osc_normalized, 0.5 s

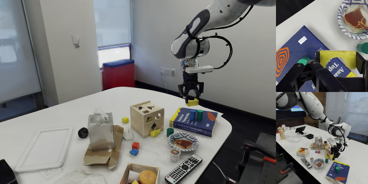R 513 -343 187, -27 20 -94, 59 81 0, 60. Camera 154 534 599, 60 -71 -36, -77 -64 -2

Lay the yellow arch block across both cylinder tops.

[-0.054, -0.289, -0.069, -0.006, 0.007, -0.258, 0.51]
